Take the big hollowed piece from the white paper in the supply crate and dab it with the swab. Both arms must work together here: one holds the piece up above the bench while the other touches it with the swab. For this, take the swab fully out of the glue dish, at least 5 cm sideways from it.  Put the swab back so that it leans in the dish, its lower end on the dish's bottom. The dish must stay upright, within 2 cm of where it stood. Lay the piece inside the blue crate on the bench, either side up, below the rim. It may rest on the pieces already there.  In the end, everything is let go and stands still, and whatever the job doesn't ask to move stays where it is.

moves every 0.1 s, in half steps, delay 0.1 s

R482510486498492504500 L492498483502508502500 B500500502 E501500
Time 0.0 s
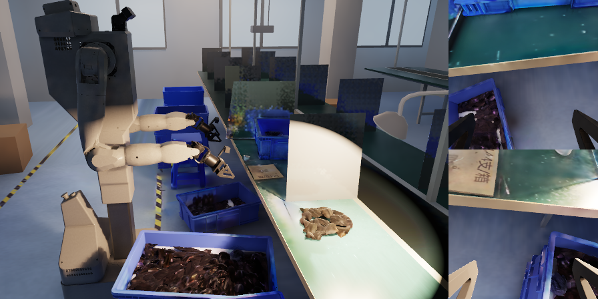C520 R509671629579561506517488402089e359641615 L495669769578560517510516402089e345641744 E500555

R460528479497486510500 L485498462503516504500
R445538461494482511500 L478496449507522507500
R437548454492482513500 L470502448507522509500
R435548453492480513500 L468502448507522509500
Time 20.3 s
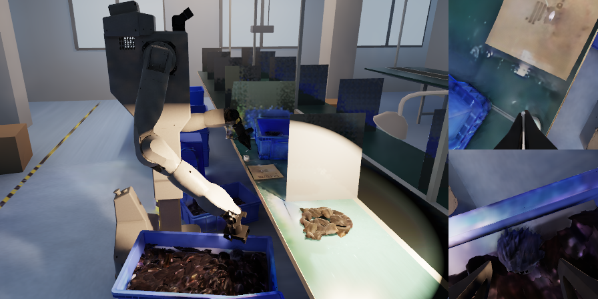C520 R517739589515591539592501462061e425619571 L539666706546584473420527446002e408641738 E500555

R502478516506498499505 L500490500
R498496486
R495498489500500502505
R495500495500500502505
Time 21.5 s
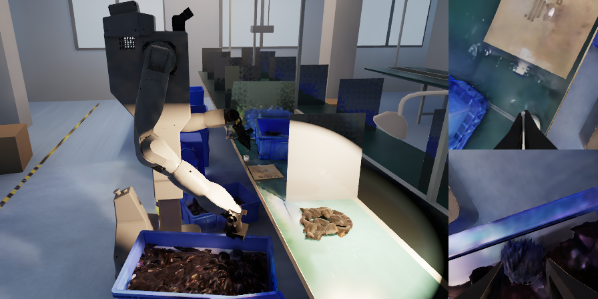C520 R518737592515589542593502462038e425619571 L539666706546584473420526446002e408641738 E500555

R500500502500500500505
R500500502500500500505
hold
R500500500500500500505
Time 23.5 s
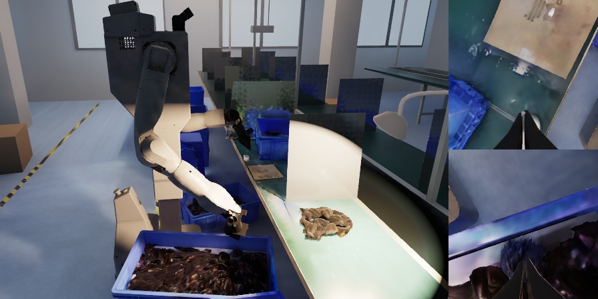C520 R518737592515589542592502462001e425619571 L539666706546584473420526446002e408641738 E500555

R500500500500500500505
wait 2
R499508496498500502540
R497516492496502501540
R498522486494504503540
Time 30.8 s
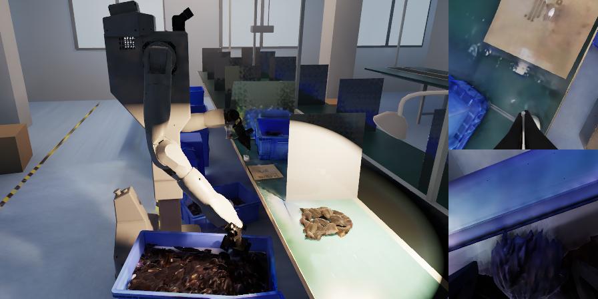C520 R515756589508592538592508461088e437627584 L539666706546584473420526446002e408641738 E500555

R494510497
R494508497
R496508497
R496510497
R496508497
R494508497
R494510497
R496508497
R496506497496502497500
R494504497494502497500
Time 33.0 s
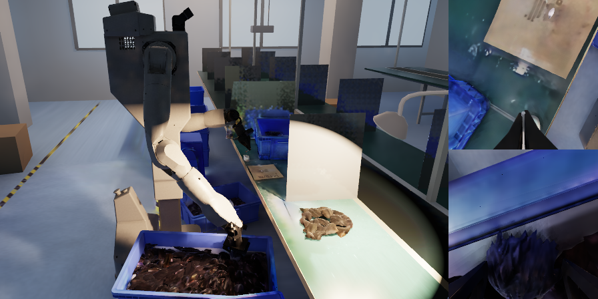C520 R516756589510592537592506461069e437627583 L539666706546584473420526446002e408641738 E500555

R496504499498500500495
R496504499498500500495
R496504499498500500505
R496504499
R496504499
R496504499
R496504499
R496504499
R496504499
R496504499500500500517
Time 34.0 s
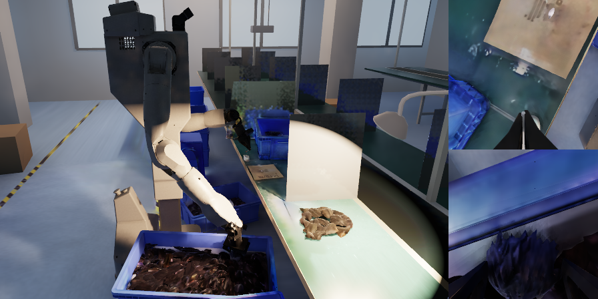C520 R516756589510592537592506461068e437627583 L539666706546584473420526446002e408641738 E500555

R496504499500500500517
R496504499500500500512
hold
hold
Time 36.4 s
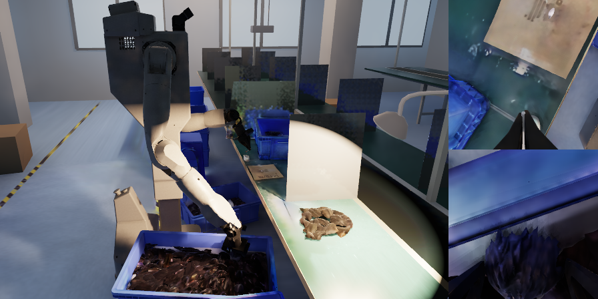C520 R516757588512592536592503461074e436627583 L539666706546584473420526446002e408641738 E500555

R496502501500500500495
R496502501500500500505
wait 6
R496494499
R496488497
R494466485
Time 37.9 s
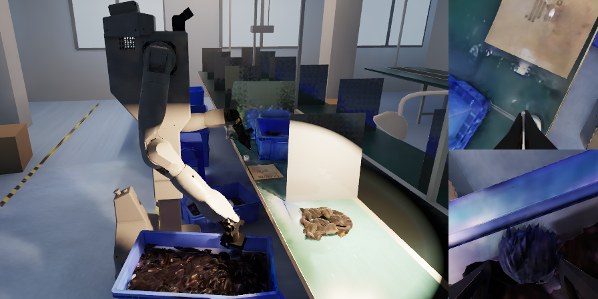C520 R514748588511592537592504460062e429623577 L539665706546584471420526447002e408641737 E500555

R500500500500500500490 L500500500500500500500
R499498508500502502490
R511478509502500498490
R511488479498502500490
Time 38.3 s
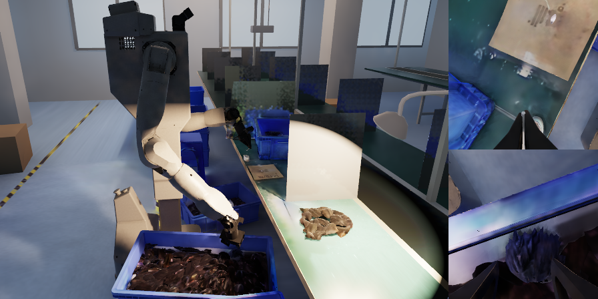C520 R513747590511592537592505461047e427622575 L540664706547583470420526447002e408641737 E500555

R513490481498500500490
R509492489500500500490
R509494491500500498490
R505496493500500500490
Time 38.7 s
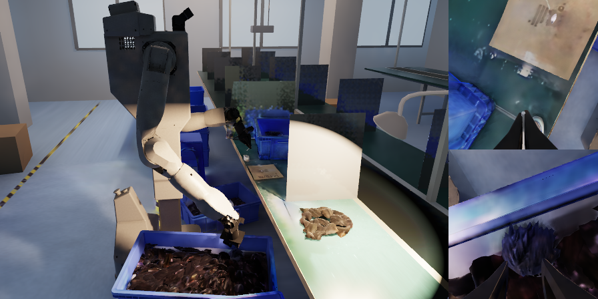C520 R513746588511592537592505460029e427622575 L540664706547583470420527447002e409641737 E500555

R505496495500500500490
R504496497500500500490
R504498499500500498491
R502498500500500498493
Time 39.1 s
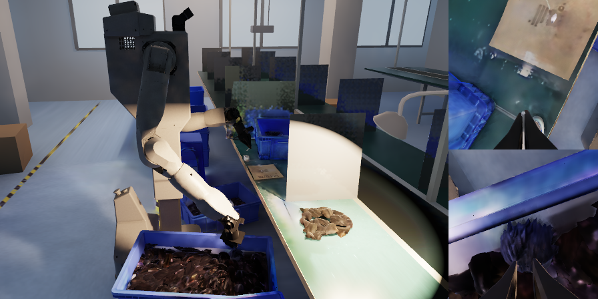C520 R513746587511593536592505460013e427621574 L540664706547583470420527447002e409641737 E500555

R502500502500500500495
R500500502500500500495
hold
hold
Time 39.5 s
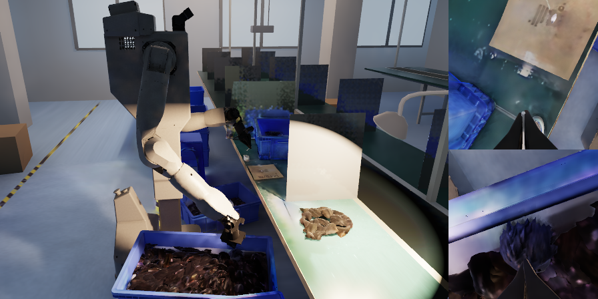C520 R513746587511593536592505460000e427621574 L540664706547583470420527447002e409641737 E500555

hold
R502502500500502500540
R506502501498506500540
R508502503498506498540
R508500501498506498540
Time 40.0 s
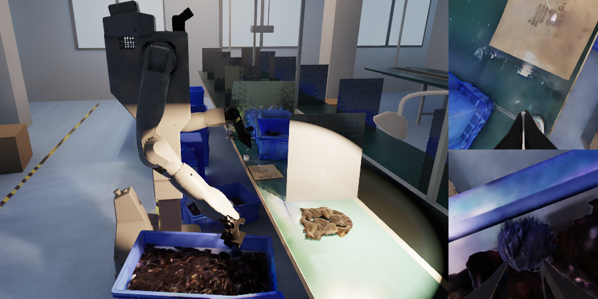C520 R514746586512593535591504459037e427621574 L540664706547583470420527447002e408641737 E500555

R505502507500506498540
R507502507500506500528
R507502507500506500511
R507504505500508498500
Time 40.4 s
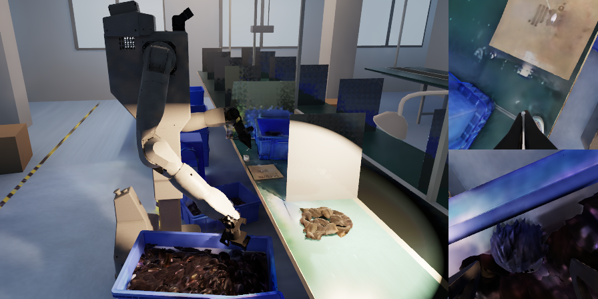C520 R516746586514593534589502455085e427622575 L540664706547583470420527447002e408641737 E500555

R508504503498508498500
R505504505498506500500
R503502504
hold
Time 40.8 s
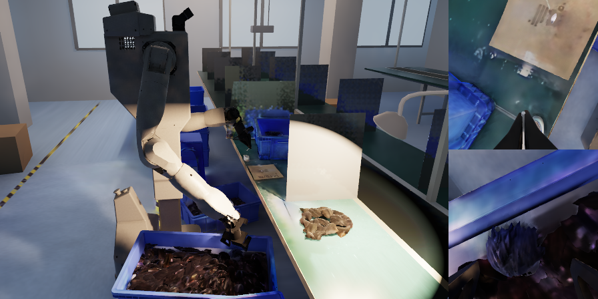C520 R517746587517593533587501452086e427623576 L540664706547583470420526447002e408641737 E500555

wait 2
R497504504
R495510509502498500500
R495508509
R497508508502496500500
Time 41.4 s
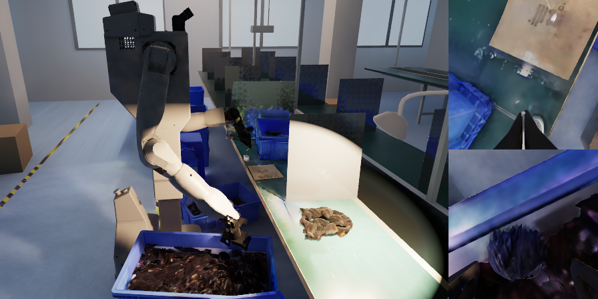C520 R517747588517593533587501451086e427623577 L540664706547583470420526447002e408641737 E500555

R497508510
R499508508500496500500
R497508510502494500500
R499510510502494500500
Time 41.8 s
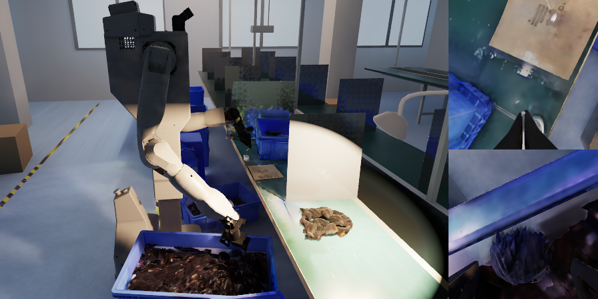C520 R516749589516593534588502453086e427624578 L540664706547583470420526447002e408641737 E500555

R499506506
R501508506
R501512506
R501514504
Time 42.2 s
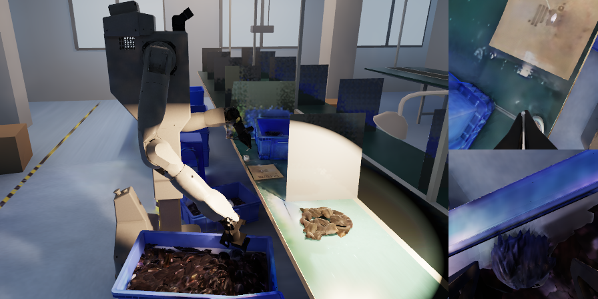C520 R516750589515593534589502454086e429624579 L540664706547583470420526447002e408641737 E500555

R501514504
R502514502
R502510500
R504510503
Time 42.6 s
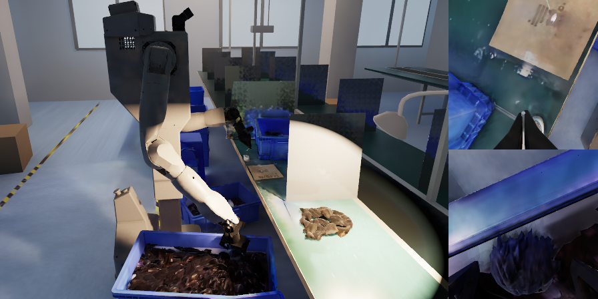C520 R515753590515593534589503454086e430626581 L540664706547583470420526447002e408641737 E500555

R504510503
R504510503
R501508504
R502508502
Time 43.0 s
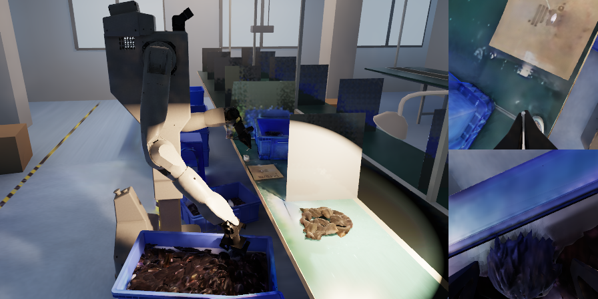C520 R515755590515593534589502454086e432626582 L540664706547583470420526447002e408641737 E500555

R502506502
R504504503
R504504503
R502506502
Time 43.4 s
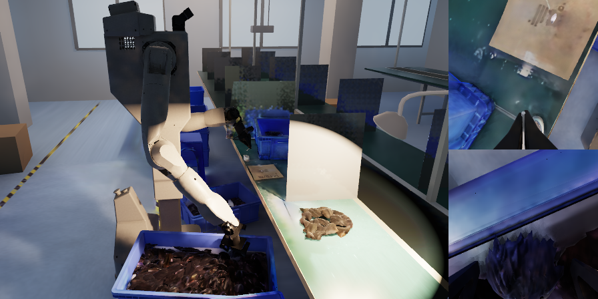C520 R515756590515593534589503454086e432627583 L540664706547583470420526447002e408641737 E500555

R502506502
R502506502
R501506504
R500500500
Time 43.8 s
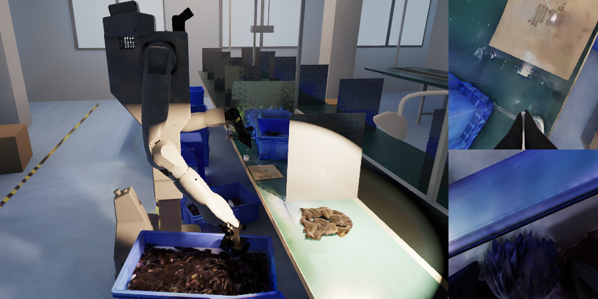C520 R515757590515593535589503455086e433627584 L540664706547583470420526447002e408641737 E500555

R500500500500500500500
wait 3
R500504500
R500504502500500500495
R500502500500500500495
R500502500500500500492
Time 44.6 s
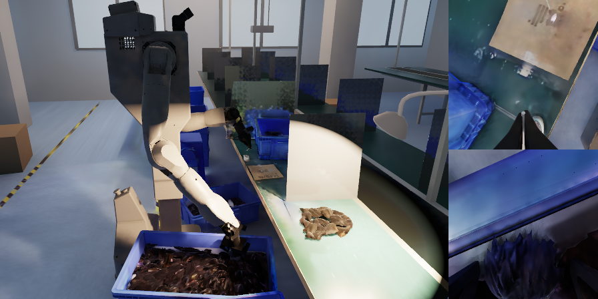C520 R516757590514592535589503455083e434627584 L540664706547583470420526447002e408641737 E500555

R500502502500500500492
R500502502500500500492
R500502500500500500492
R498502500500500500495
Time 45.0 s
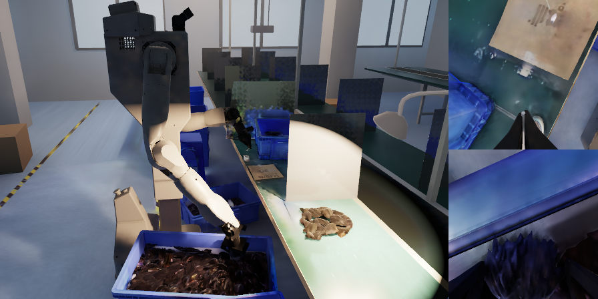C520 R516757590514592536589503455074e434627584 L540664706547583470420526447002e408641737 E500555

R498502500498500500495
R498502502498500500506
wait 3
R501500494
R499500492
R500496488
R498494484
R498490482
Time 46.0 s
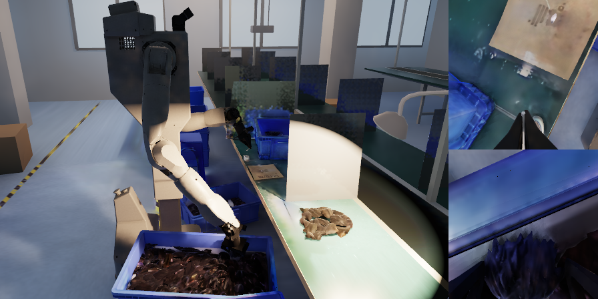C520 R516757589515592535589503455074e434627583 L540664706547583470420526447002e408641737 E500555

R494488481
R492480481
R494474481
R492466481
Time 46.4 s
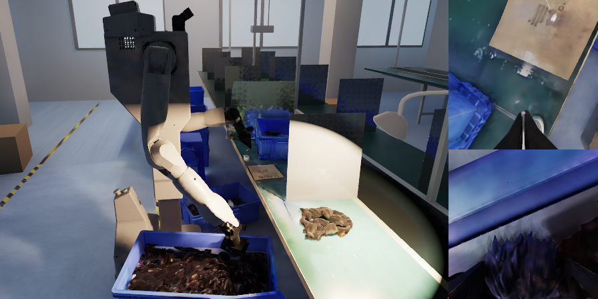C520 R515754587515592535589502455074e432626581 L540664706547583470420526447002e408641737 E500555

R492460483
R493474489
R493490491
R495498495
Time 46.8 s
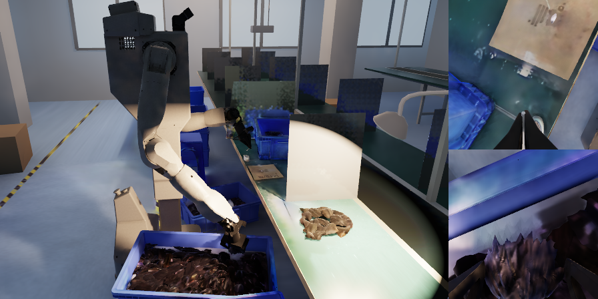C520 R515749585516593535589502455074e428623576 L540664706547583470420526447002e408641737 E500555

hold
R496498499
R496500499
R496500497
hold
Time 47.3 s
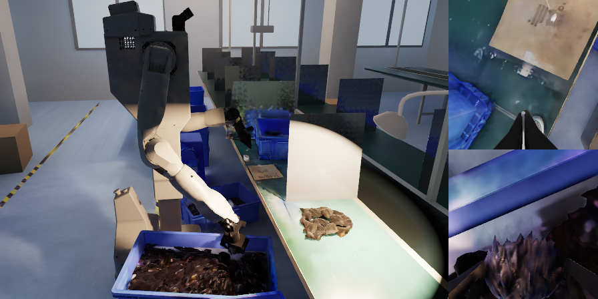C520 R515748584515593535589502455074e428623576 L540664706547583470420526447002e408641737 E500555

hold
hold
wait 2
R500474500 L496492497494502499500
R500448500 L495482495488506498500
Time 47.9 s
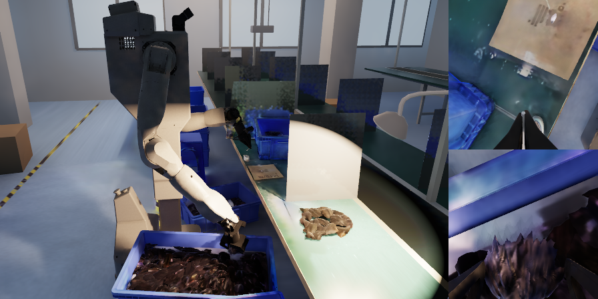C520 R514748585515593535589503455074e427622575 L539664706547583470419526447002e408641737 E500555

R500428500 L490478497486508498500
R499424492 L492474497486508498500
R497424496 L492474497484508498500
R494450499 L494484497490506499500e499502520
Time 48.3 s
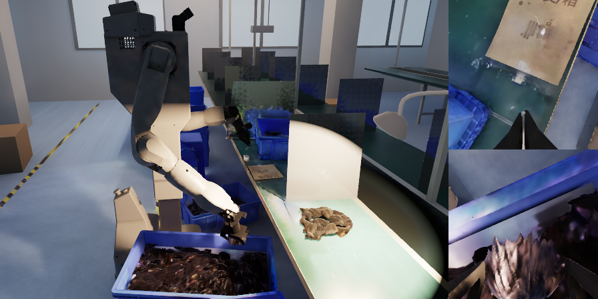C520 R515735585515592535589503454074e422617568 L538660705545579459417521449002e408641737 E500555

R491452505508498497500 L494484497490504499500e501502524
R495438509515498496500 L496480499488506498500
R490428517517496494500 L498474500486508498500
R495450507509496495500 L500482502492506499500
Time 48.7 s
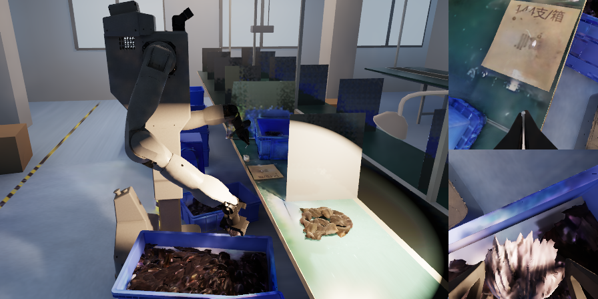C520 R514723587517589541589504455074e417611563 L536656704543575449415516451002e407641740 E500555

R495452509513496494500 L500480498490506497500
R493440521519496492500 L501476494486508496500
R491428525521496493500 L503472496484508498500e510500519
R488456517513496496500 L503482496490504499500e509500521
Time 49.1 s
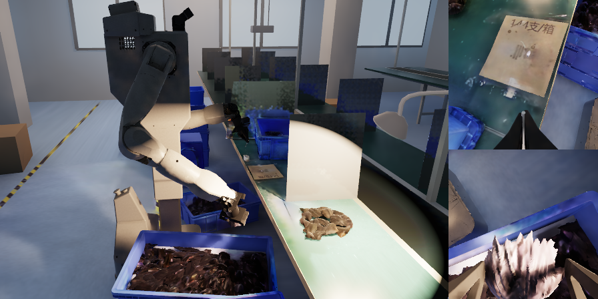C520 R515711590520583551590505456074e412606559 L535653703541569441412513454002e407641740 E500555

R494454515515498494500 L506484503492504499500
R497440522519498492500 L506480501490506499500
R493428525523496491500 L507472493484510496500
R492454517515496494500 L510480499490504497500
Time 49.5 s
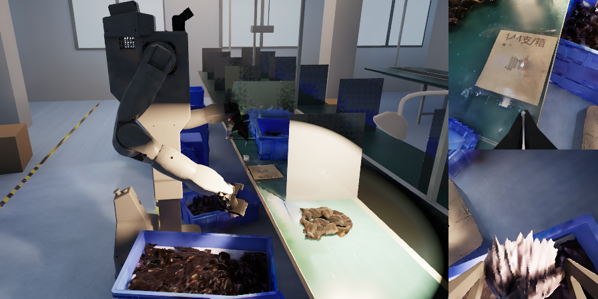C520 R514700593523575561590506458074e408603557 L535649702539564433410509457002e409641742 E500555

R492456517513498496500 L508484497490504499500
R495442524519498492500 L509478493486508498500e517500512
R496428532523496491500 L513474496484508498500e522500515
R498454518515498494500 L512484502492504497500
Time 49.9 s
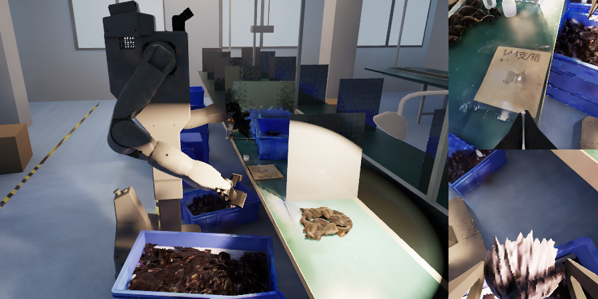C520 R513690596525568569591507460074e404600555 L536645700536557426409507460002e410641742 E500555

R499456526515498494500 L512484502492504499500
R502446533521498493500 L511480495486508498500
R502434543526496489500 L516476498484508498500
R505458525515498492500 L514482498490504497500e521500511
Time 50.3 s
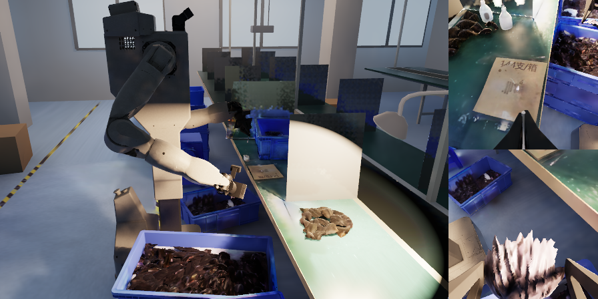C520 R514677602527555579592508462074e401599555 L537641700533550420407504464002e414641743 E500555

R506460529515498492500 L515482496490506499500e523500513
R511450540521498493500 L516480498488508498500
R516440548528498489500e494528528 L521478497486508498500
R522442551526498487500e500534530 L523472497484508496500
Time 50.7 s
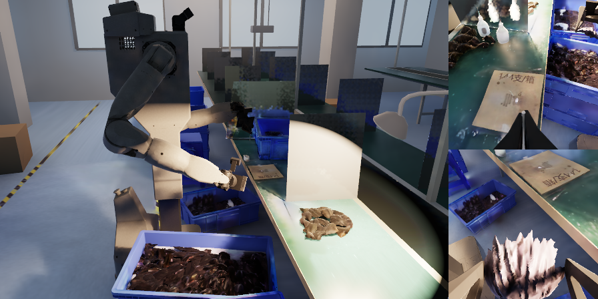C520 R515669608528543586593509465074e400601557 L539638699529542414405501469002e418641744 E500555

R531444555526498487500 L521474493482508498500e532498514
R531444558526498487500 L523474493482508498500e534498521
R537448559526498487500 L522478501486508496500
R536454561526498487500 L520478499486508496500
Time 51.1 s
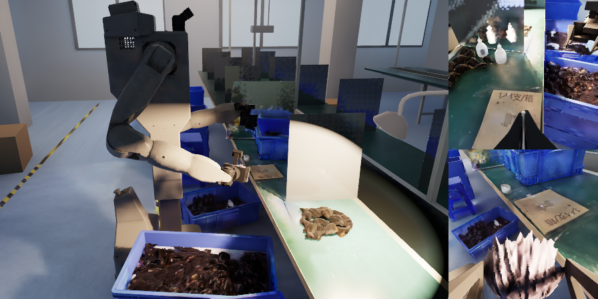C520 R520658618530525592594509467074e401607563 L543633698524530408403499474002e423641745 E500555

R536458563526498489500 L519474494484508498500
R527470540515500492500 L517482496490506499500e524496519
R529474538515500492500 L517482496490506499500e525496527
R534474551519498490500 L516484502490506499500
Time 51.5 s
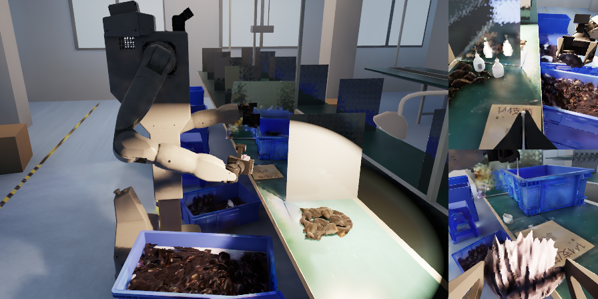C520 R525651628529510595595508470074e405614569 L545629696519520404402498480002e428640745 E500555

R542470562524498489500 L520482501486506498500
R534474547517500490500 L515482496490506497500
R535474543515500490500 L515480494490506497500e524494517
R538474549519500490500 L517478494486508498500e527494522
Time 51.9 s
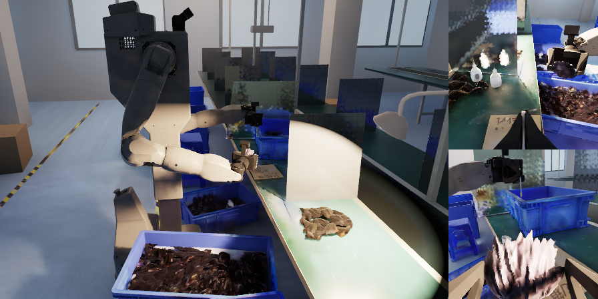C520 R530647638528496596596507472074e410621576 L547626696515512402401497484002e433640747 E500555

R543472560523498491500 L520480499486508498500
R532474549517498492500 L516486500492504499500
R533474545515500492500 L515480496490504499500
R538472547519500490500 L515478494486508498500e526492516
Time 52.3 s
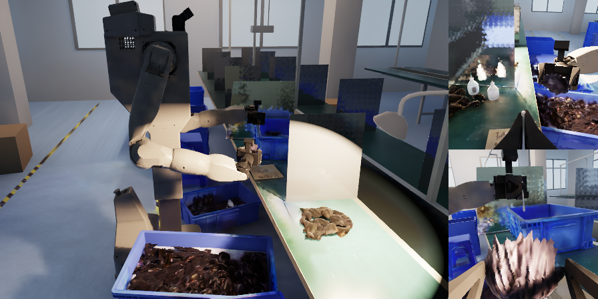C520 R536643648526482595596507474074e417627584 L550623695511504401401497489002e437639749 E500555

R541474558524500489500 L521476495484508498500e534490521
R531476553517500492500 L516484502492506497500
R530476548515500492500 L516486502492504497500
R536474549519498490500 L514480498488506498500
